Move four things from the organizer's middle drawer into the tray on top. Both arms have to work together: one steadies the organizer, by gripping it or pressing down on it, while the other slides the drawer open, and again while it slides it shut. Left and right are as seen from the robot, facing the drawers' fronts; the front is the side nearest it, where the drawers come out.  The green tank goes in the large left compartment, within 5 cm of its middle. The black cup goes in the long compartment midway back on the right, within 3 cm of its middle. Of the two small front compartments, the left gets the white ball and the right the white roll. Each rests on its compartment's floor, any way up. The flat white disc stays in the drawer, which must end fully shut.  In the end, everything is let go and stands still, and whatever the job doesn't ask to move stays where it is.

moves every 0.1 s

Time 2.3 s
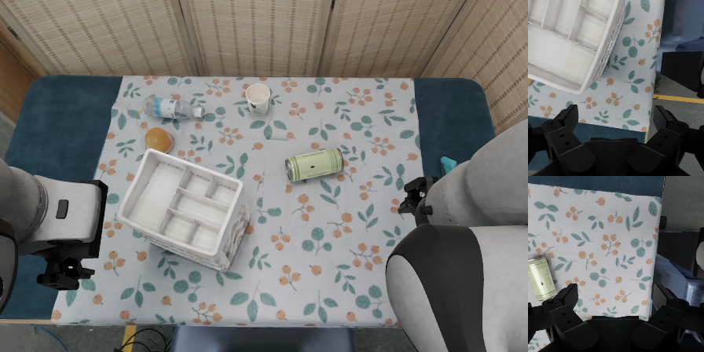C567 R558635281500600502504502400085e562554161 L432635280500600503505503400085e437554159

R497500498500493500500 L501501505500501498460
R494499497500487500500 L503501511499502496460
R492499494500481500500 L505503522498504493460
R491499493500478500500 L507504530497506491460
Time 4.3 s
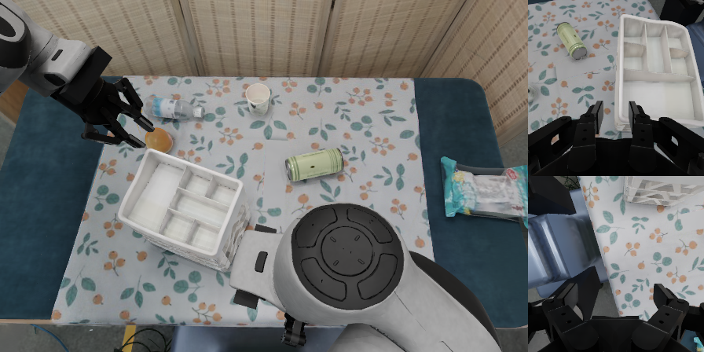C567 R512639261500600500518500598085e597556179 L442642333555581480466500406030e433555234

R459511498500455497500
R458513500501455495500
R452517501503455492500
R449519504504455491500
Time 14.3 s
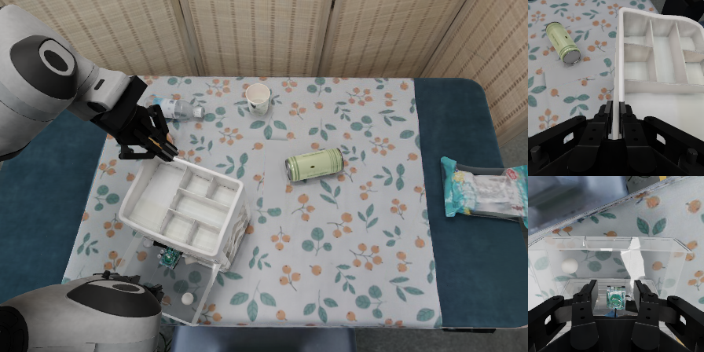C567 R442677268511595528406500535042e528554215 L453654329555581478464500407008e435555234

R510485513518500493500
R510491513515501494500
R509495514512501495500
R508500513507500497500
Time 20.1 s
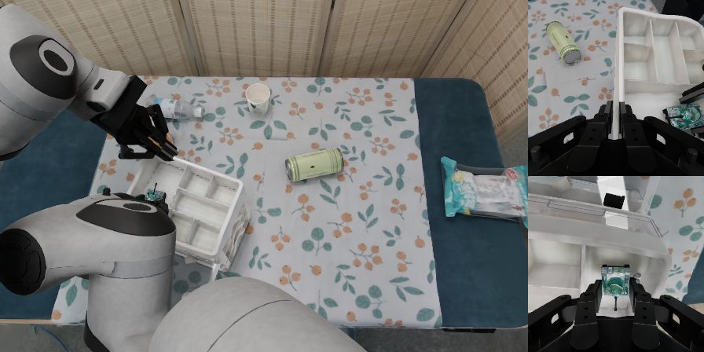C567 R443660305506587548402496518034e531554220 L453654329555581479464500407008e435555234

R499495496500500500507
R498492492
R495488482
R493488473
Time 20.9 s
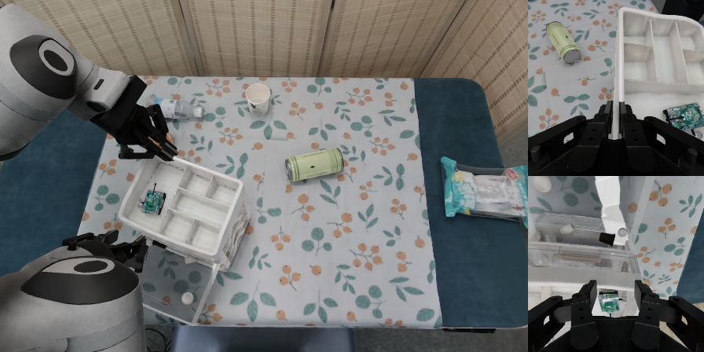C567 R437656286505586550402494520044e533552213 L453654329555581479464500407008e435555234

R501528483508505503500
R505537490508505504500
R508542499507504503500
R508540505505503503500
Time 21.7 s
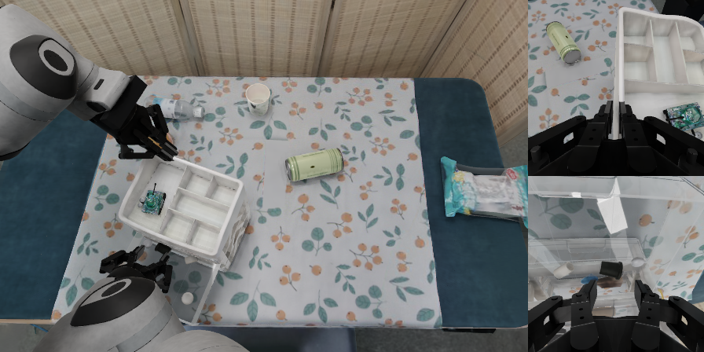C567 R441683284505580560405486527044e523557218 L453654329555581479464500407008e435555234

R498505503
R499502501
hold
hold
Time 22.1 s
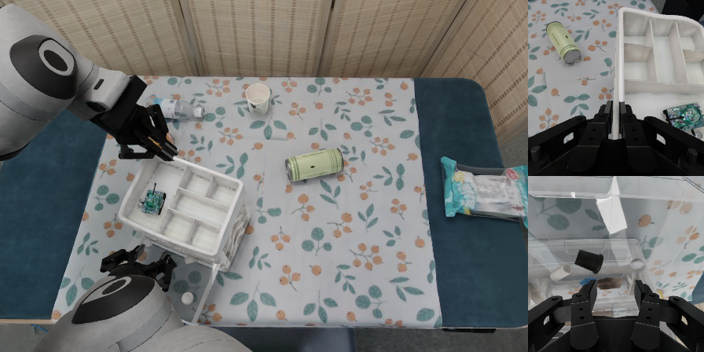C567 R440684284505580560405486527044e522558219 L453654329555581479464500407008e435555234

hold
hold
R501500499499502500500
R502501498498504500500
R503502496495507499500
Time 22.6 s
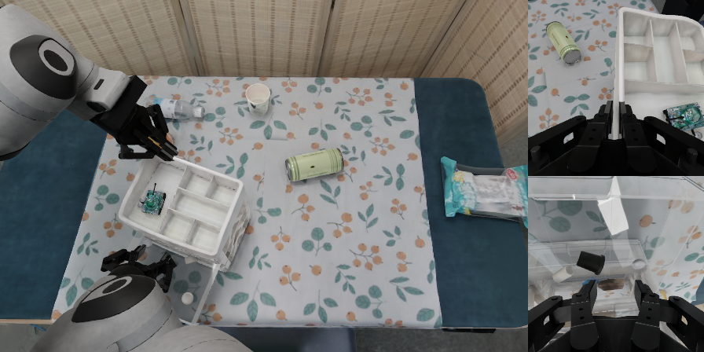C567 R441684284507581558406486531044e522558219 L453654329555581479464500407008e435555234

R503503495493510500500
R503505494491513500500
R504507493490514500500
R505508492489513499500
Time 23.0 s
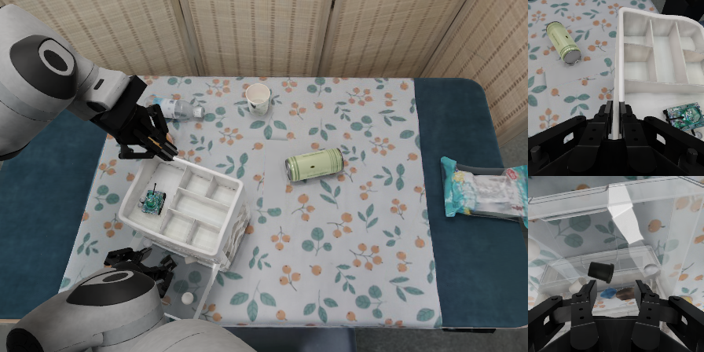C567 R443686282515587548412490547044e521559220 L453654329555581479464500407008e435555234

R504508493490512499500
R504508495492511500500
R503509495493510500500
R504509496494508500500
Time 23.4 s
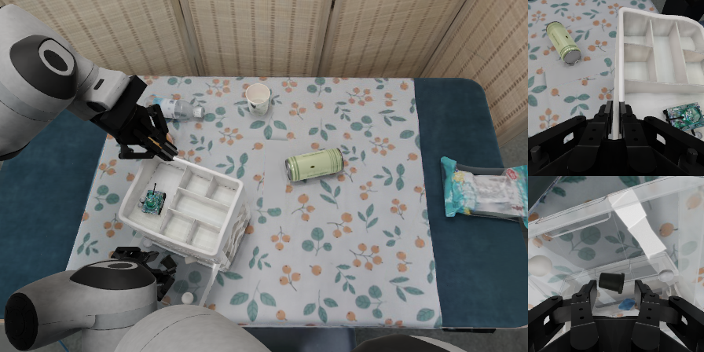C567 R445689279523592533422497562044e520561223 L453654329555581479464500407008e435555234

R504509498495507499500
R502509500497504500500
R501509501
R500505500499500500460
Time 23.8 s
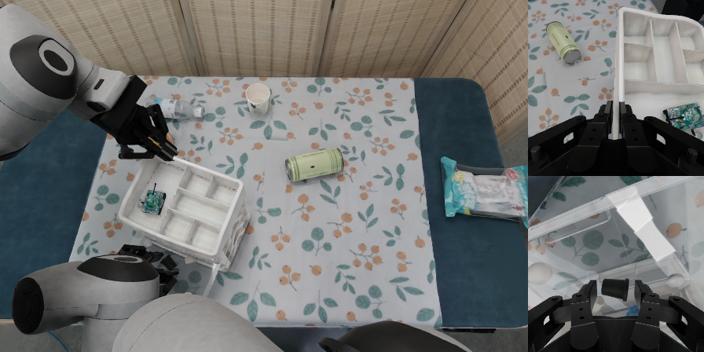C567 R446693279525593528425500566042e518563225 L453654329555581479464500407008e435555234

R501502500499500500460
R500500500500500500460
R500500500500500500469
R500501499500500500469
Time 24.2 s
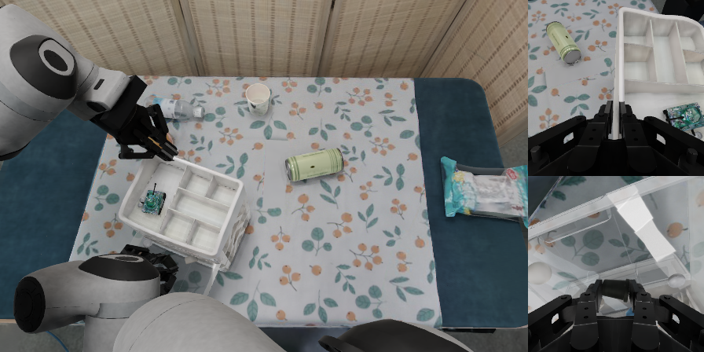C567 R446693280525593528425500566031e518563225 L453654329555581479464500407008e435555234

R500501499500501500469
R499495498
R499489496
R501477495499499500490
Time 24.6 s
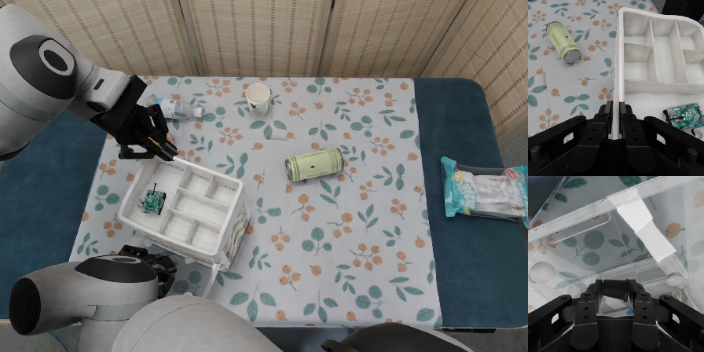C567 R446690279525593528425500566031e520561224 L453654329555581479464500407008e435555234

R504469494499497500490
R509459494498494501490
R512453493497492501490
R515446495496490502490
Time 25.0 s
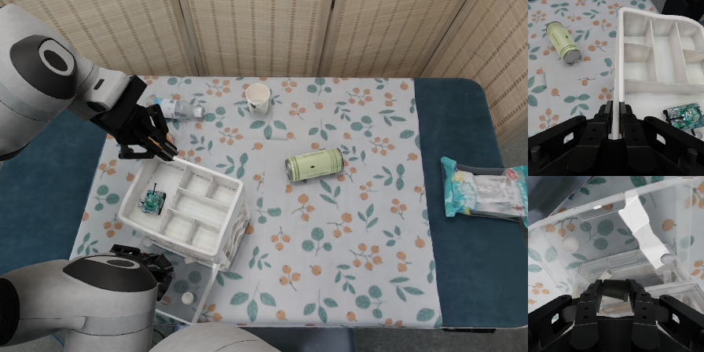C567 R449673277521594528419501558031e530554217 L453654329555581479464500407008e435555234

R516444497496489502490
R519451506496489502490
R521458514496489502490
R523473528497489502490
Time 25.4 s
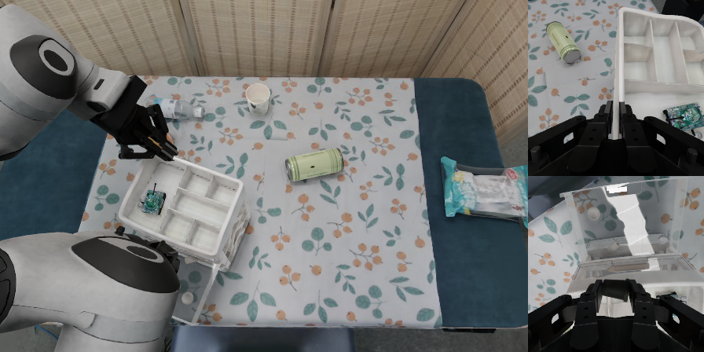C567 R455654279515595526411501546031e543548209 L453654329555581479464500407008e435555234

R524482537497490502490
R523497541497493502490
R519505541498495502490
R513516532499497501490
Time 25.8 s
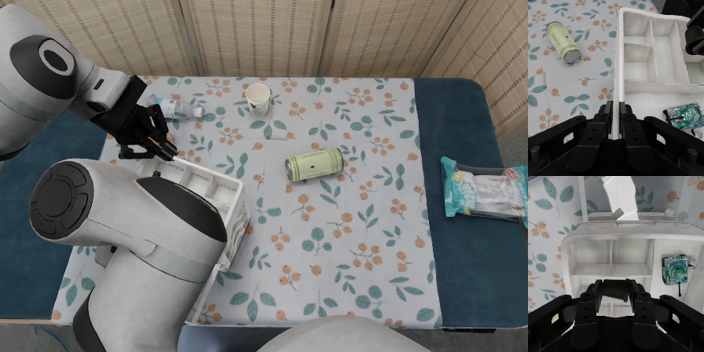C567 R465650296509597524407500536031e546548211 L453654329555581479464500407008e435555234

R509522523
R504523511
R502521505
R500516500
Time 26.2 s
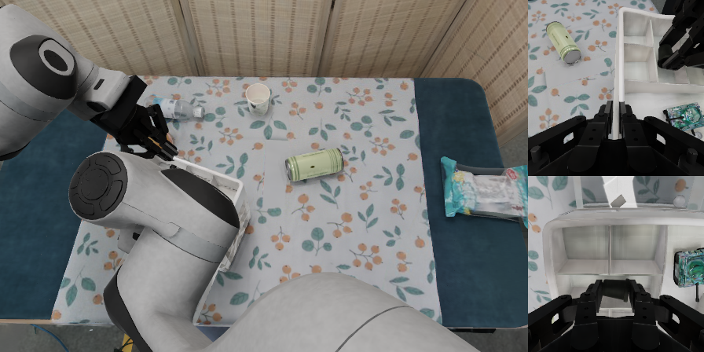C567 R467660302509597524406500535031e543549216 L453654329555581479464500407008e435555234

R500512500
R500504501
R500501501
hold
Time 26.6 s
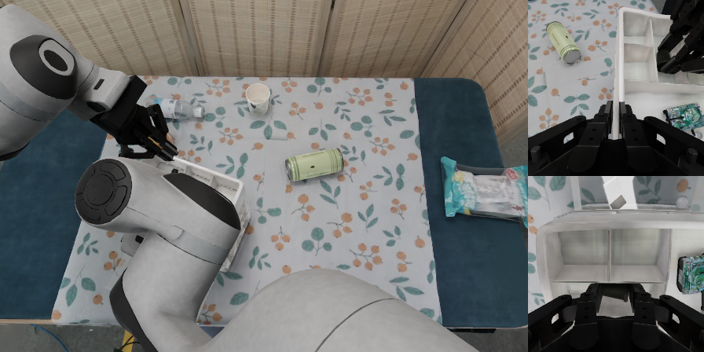C567 R467663302509597524406500535031e542550217 L453654329555581479464500407008e435555234

hold
R500499500500500500514
R500499500500500500507
R500493499500500500507
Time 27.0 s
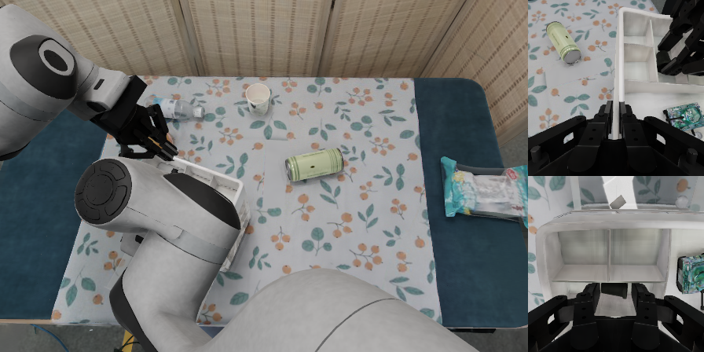C567 R467662302509597524406500535037e542550217 L453654329555581479464500407008e435555234

R499486498
R497475491
R493469484
R488477470
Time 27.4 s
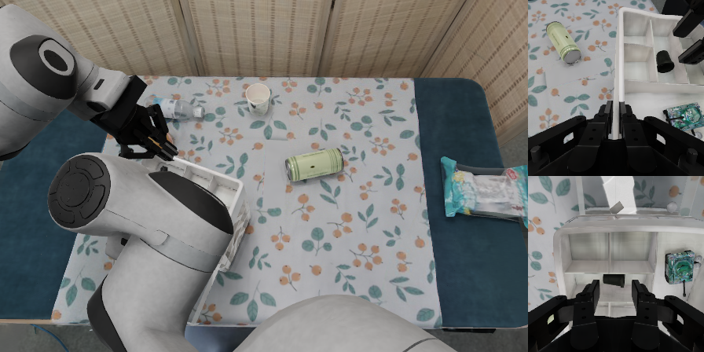C567 R465652298509597524406500534038e545548212 L453654329555581479464500407008e435555234

R484487461501500499500
R481508451506497497500
R481519449511495496500
R486533459513494496500
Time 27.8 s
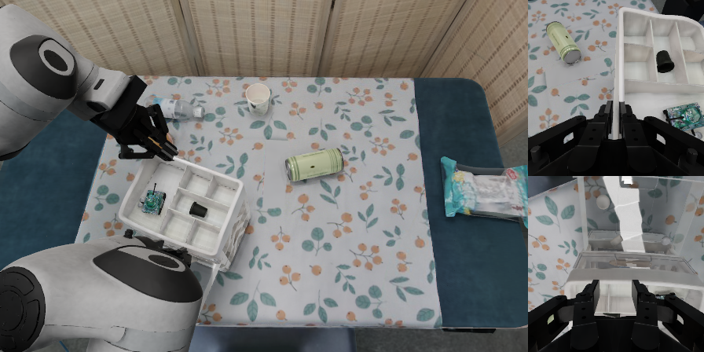C567 R458656278511593535404500529038e545547207 L453654329555581479464500407008e435555234

R492539474513494496500
R498546494512495497500
R499550502510496498500
R500544507505498499500
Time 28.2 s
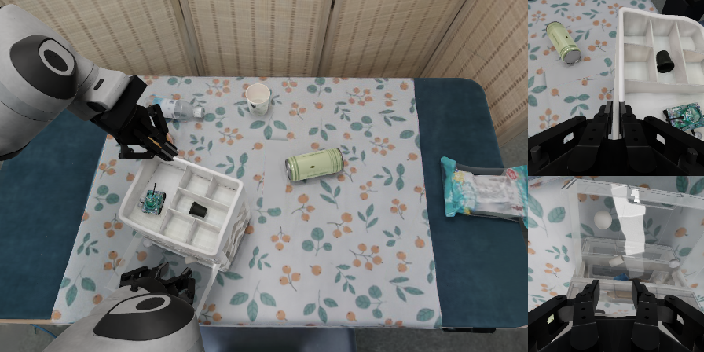C567 R457675274512586549403501523038e539549211 L453654329555581479464500407008e435555234

R500535509
R500520509
R500515507
R500507502
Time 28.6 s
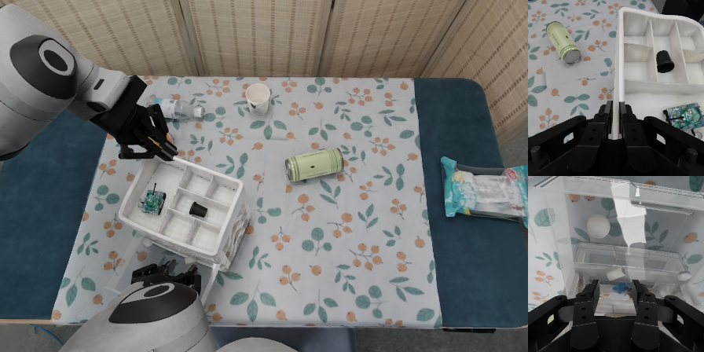C567 R457683277512586549403500523038e533552217 L453654329555581479464500407008e435555234

R499502501
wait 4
R501504502
R501508505
R502515509
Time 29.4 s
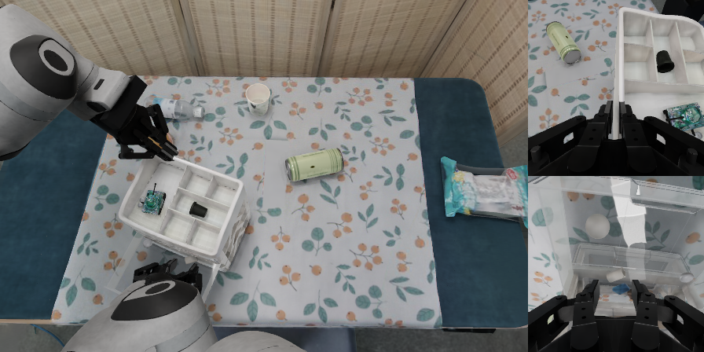C567 R458685278512586550403501523038e532553218 L453654329555581479464500407008e435555234

R502519511
R501517511
R501514509
R500509506
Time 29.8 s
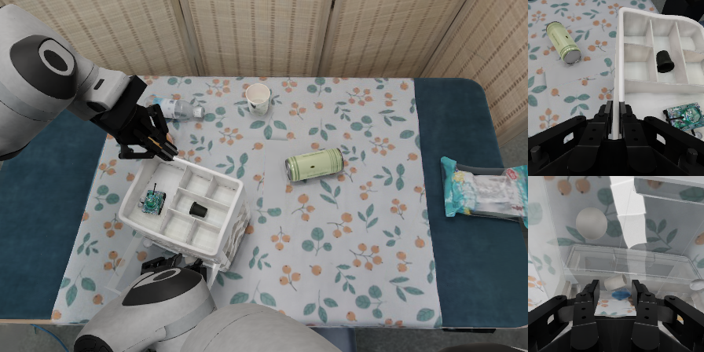C567 R458691281512586549403501523038e529556223 L453654329555581479464500407008e435555234

R500508504
R499504503501500500462
R499502502501500500462
R500501501501500500466
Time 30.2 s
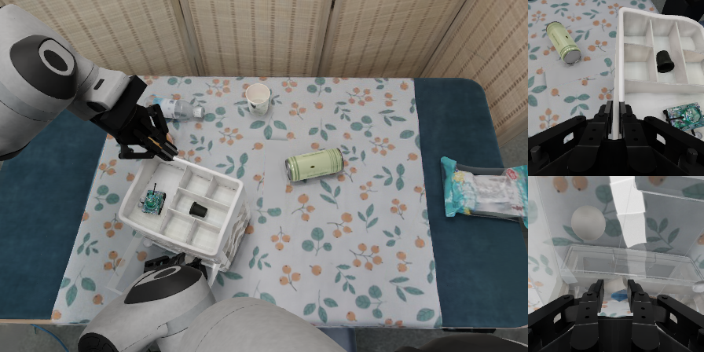C567 R458693283512586550403500523027e528556224 L453654329555581479464500407008e435555234

R500501500500500500473
R500501500500500500473
R500501500500500500473
R499495497
R498489494
R497476488499500500490
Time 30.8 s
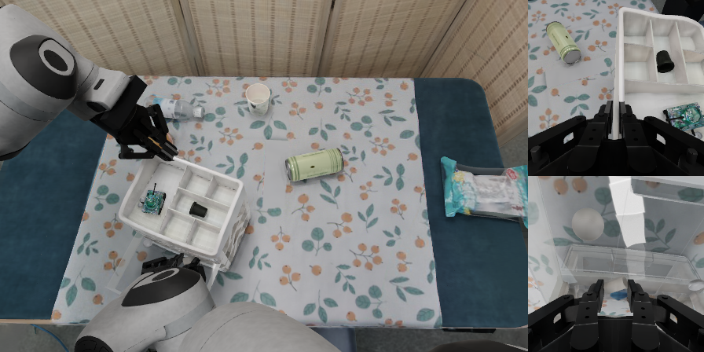C567 R458692282511586550403500522027e529556223 L453654329555581479464500407008e435555234

R498466484498501500490
R500454482492503502490
R501447482487504504490
R505443490483504505490
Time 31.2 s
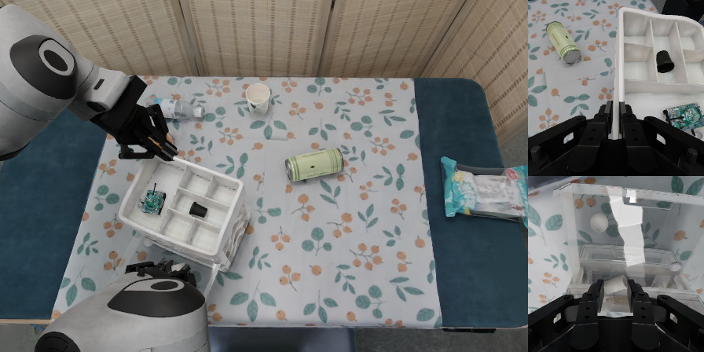C567 R457671275510592538404499527027e540549211 L453654329555581479464500407008e435555234

R509445495483505505490
R514458504484505504490
R517466513487503504490
R522485522490502503490
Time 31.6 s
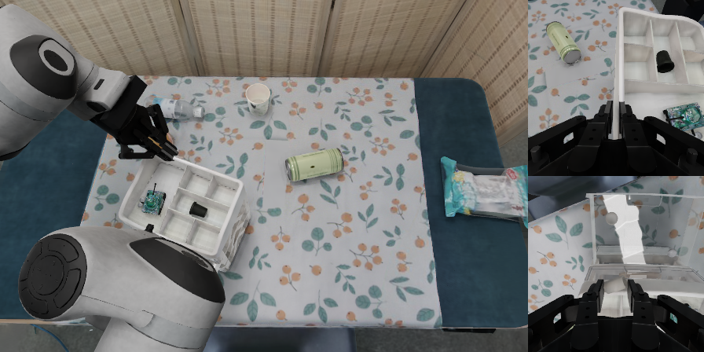C567 R463655278506598518406500533027e549546204 L453654329555581479464500407008e435555234

R524496526492502503490
R520507523496501501490
R512511518
R504512510
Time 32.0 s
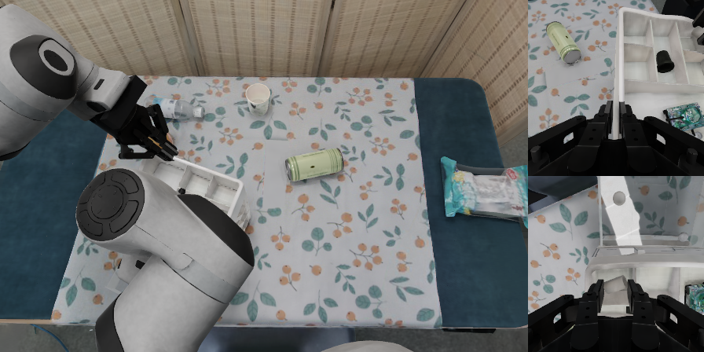C567 R470656287505599513406500535027e549546207 L453654329555581479464500407008e435555234

R503511507
R502504504
hold
hold
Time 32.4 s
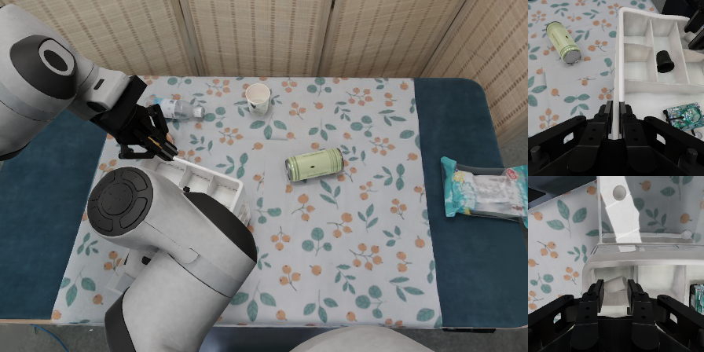C567 R471659289505599513406500535027e548547208 L453654329555581479464500407008e435555234

hold
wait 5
R500500500500500500514
R500500500500500500507
R498497495500500499507
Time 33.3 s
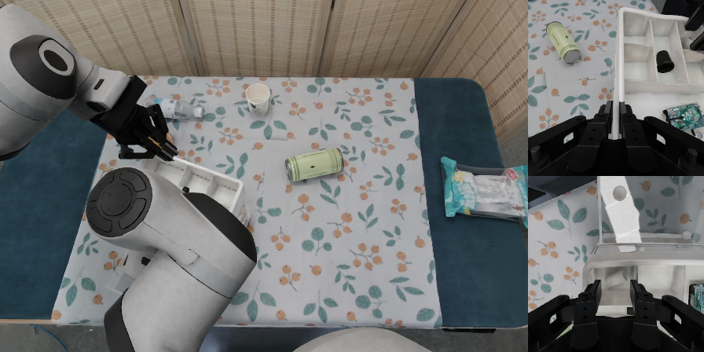C567 R471659288505599513406500535034e548547208 L453654329555581479464500407008e435555234

R496495491
R490492481500501498500
R487491474500501497500
R483499468500501495500
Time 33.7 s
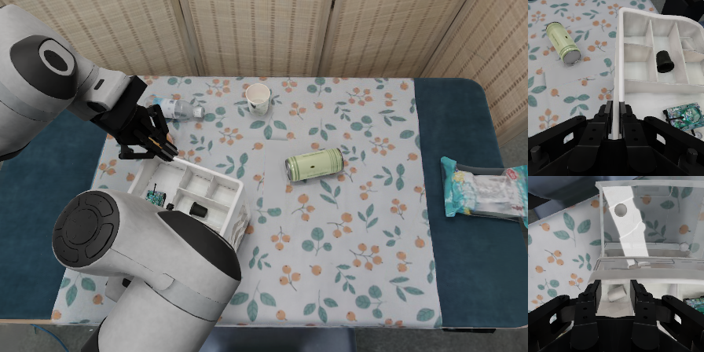C567 R467656280509599513406504535034e548546206 L453654329555581478464500407008e435555234

R482506469500501495500
R481525472500501493500
R480538475500502492500
R481543479500502492500
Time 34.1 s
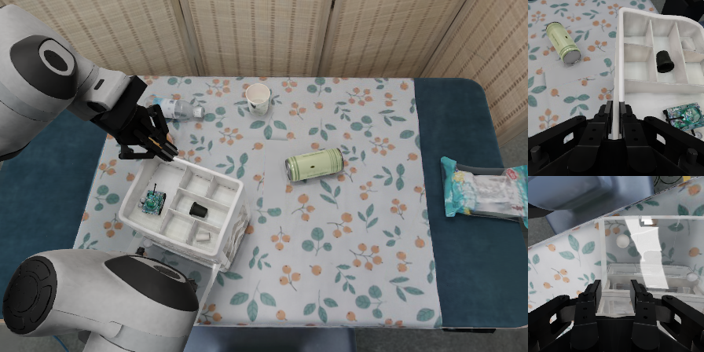C567 R460667267519597513408513537034e542548209 L453654329555581478464500407008e435555234

R482539483500501494500
R488529488500501496500
R490526489500501497500
R494518492
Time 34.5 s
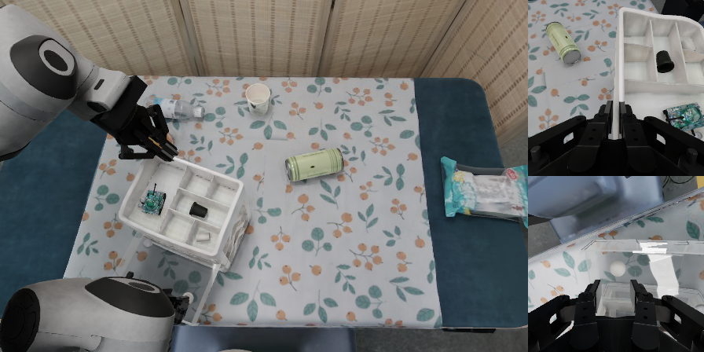C567 R457679261525596513409519538034e533552216 L453654329555581478464500407008e435555234

R495513494
R498505498
R499503499
hold
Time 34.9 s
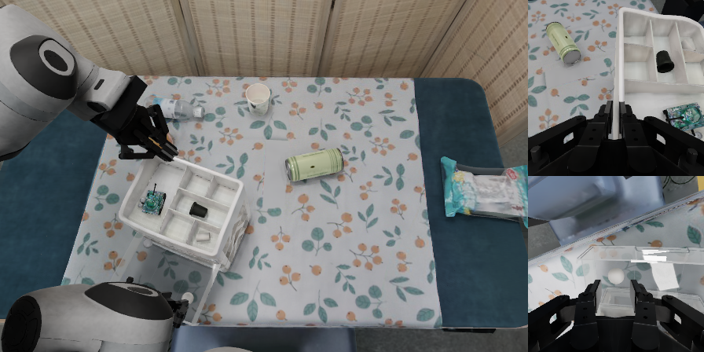C567 R456682260525596513409519538034e532553217 L453654329555581478464500407008e435555234

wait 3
R500506501
R502510501
R504516502500500499500
R505519502
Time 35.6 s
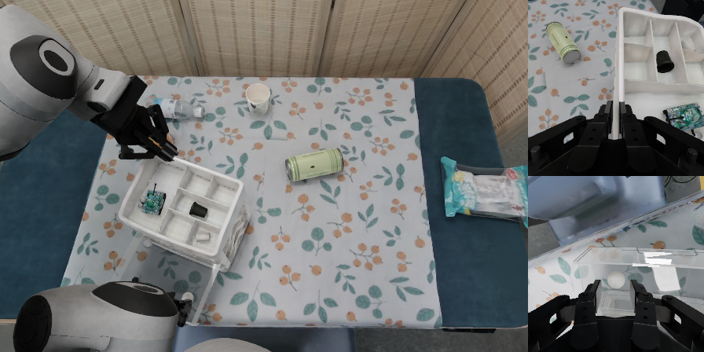C567 R457686260526596513409519538034e530554219 L453654329555581478464500407008e435555234

R504518503
R503516503
R502510502
R501507501
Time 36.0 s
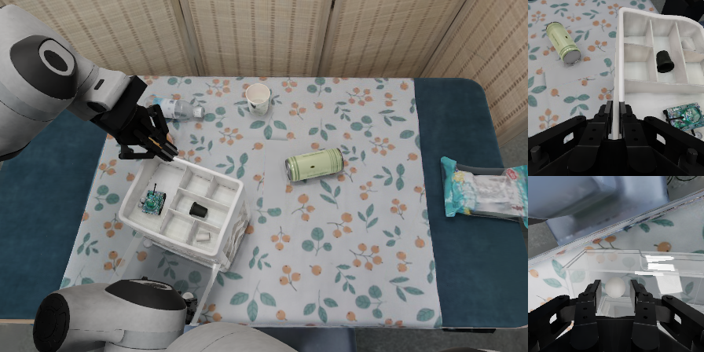C567 R458692261526596513409520538034e528556221 L453654329555581478464500407008e435555234

R501503500500500500466
R501501501500500500466
R500500501500500500470
R500500500500500500478
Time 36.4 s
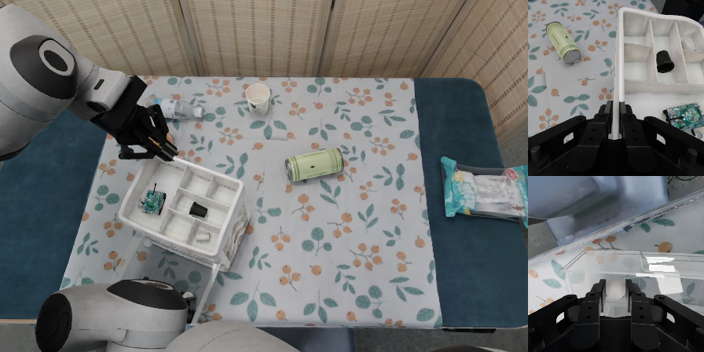C567 R458693261526596513410520538022e528556222 L453654329555581479464500407008e435555234

R500500500500500500478
R500500500500500500478
R499493502
R499487503
R501473506500500502490
R503465508
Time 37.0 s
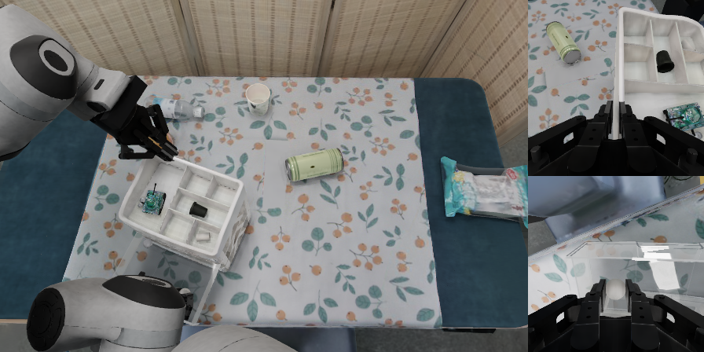C567 R458686263524596514409518538022e532554219 L453654329555581479464500407008e435555234

R508452513500499506490
R510447515500499508490
R509444521500498510490
R506446524499498509490
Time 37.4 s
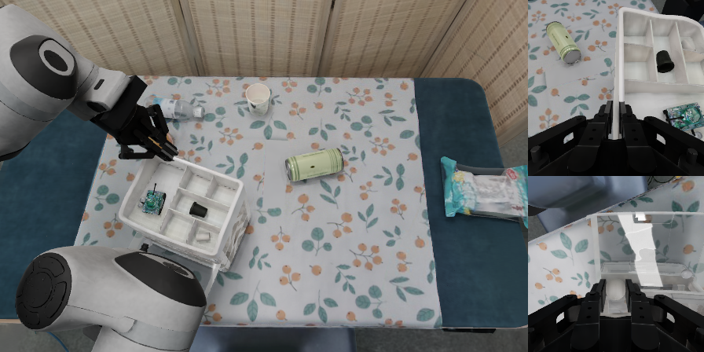C567 R460663272512598515407506536022e543548209 L453654329555581479464500407008e435555234

R496459530499499508490
R492468534499499506490
R490489533499499503490
R492501532
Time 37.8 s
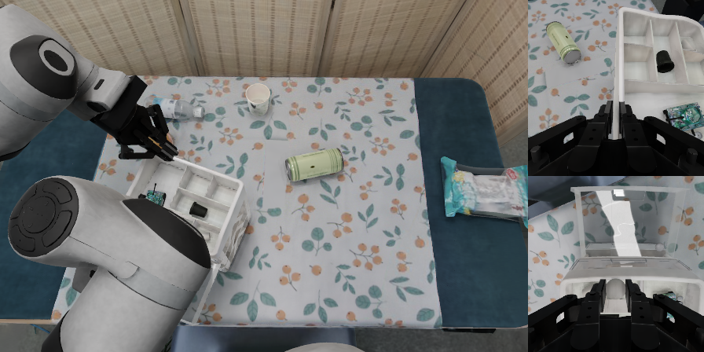C567 R457653285505599514406499535022e545548210 L453654329555581479464500407008e435555234

R497514526
R499517520
R501515510
R501511506
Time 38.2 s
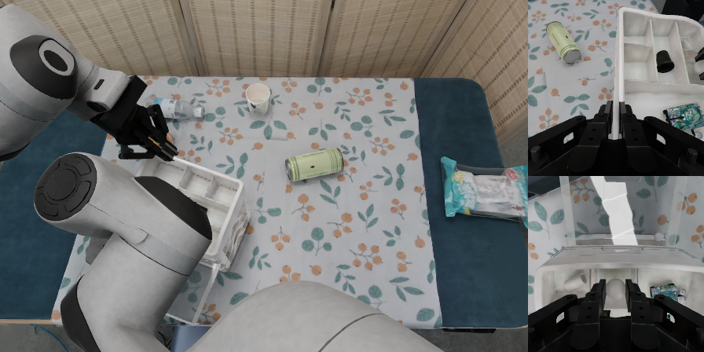C567 R457659292505599513406500535022e541550217 L453654329555581479464500407008e435555234

R501504502
hold
hold
hold
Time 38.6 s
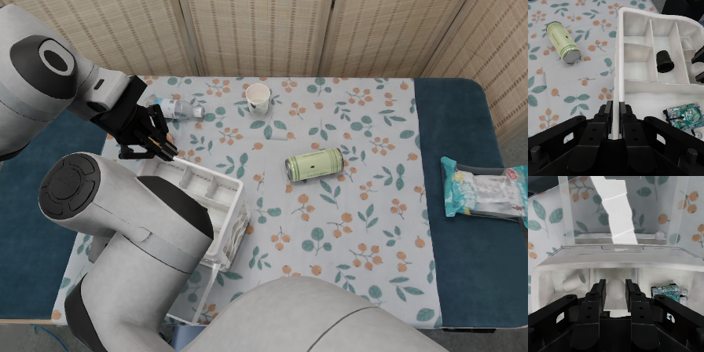C567 R457660293505599513406500535022e540550218 L453654329555581479464500407008e435555234

R500499500499500500514
R500499500499500500507
R499495496498500500507
R498491494498500501500
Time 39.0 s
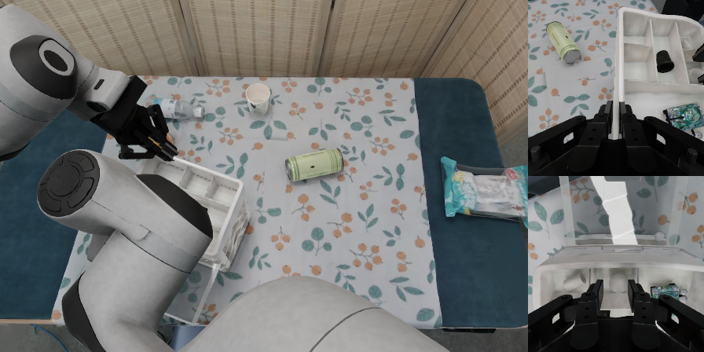C567 R457660293505599513406500535029e541550217 L453654329555581479464500407008e435555234

R494488482496500502500
R492489473494500502500
R487502460491500503500
R484512456491500504500
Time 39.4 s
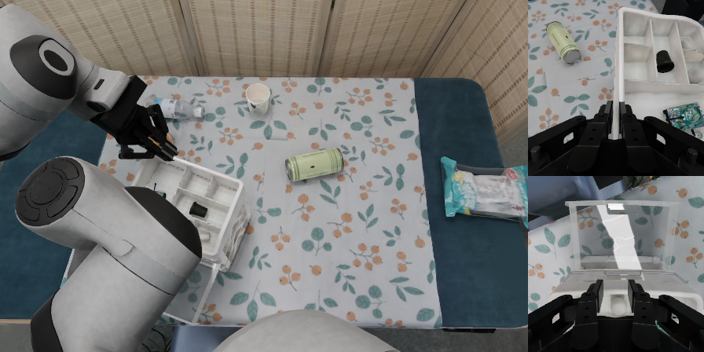C567 R453657280501600503406500535029e542549214 L453654329555581479464500407008e435555234

R479524454492500504500
R475528454493500503500
R470532458495500502500
R469534464
